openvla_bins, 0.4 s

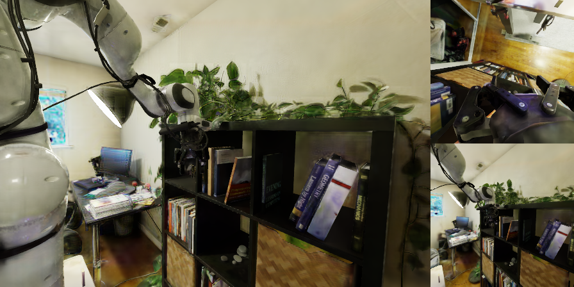R -87 114 666, 7 98 -18, -85 15 50, 88. Camera 327, 2 -100 -7

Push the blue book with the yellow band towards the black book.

160 133 128 139 138 113 255
